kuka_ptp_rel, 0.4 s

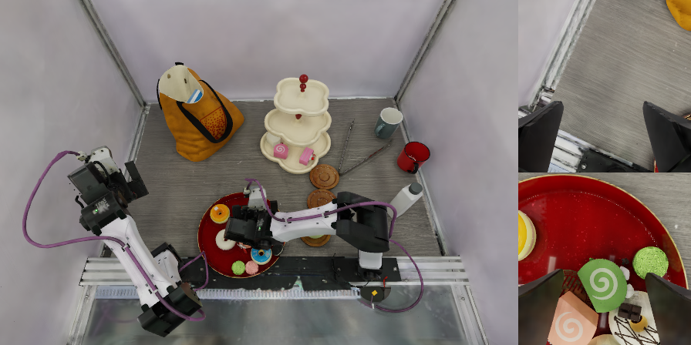R joints 80 105 64 -29 47 65, 161 45 60, 76 11 -64, 13 -99 -2, 86. L joints 39 43 59 -56 10 9, 179 417 245, 69 33 -64, 42 -91 -1, 86. Camera -185 -6 963, 50 4 -86, 1 -100 -4

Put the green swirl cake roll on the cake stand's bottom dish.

R: PTP_REL {A1 0.11, A2 1.73, A3 -1.87, A4 2.67, A5 0.22, A6 0.02}
R: GRIP(86.4)
L: GRIP(86.4)
